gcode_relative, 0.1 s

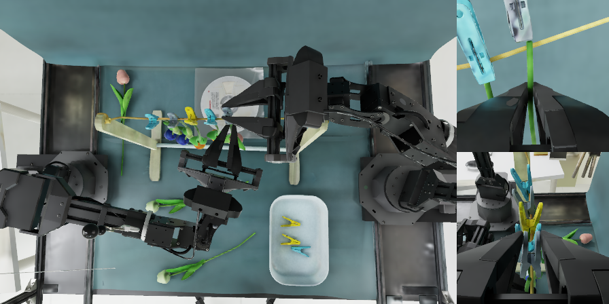R 119 -7 490, 3 95 -32, 100 -2 2, 13. L 110 -3 394, 97 -24 5, -24 -97 -6, 1. Camera 7 -20 975, 10 4 -99, 1 -100 -3

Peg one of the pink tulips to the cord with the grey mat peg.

T1 G91 G1 X0.6 Y-0.3 Z-2.3 A0.0 B0.0 C0.0 S10.2
T2 G91 G1 X0.0 Y0.0 Z0.0 A0.0 B0.0 C0.0 S0.0
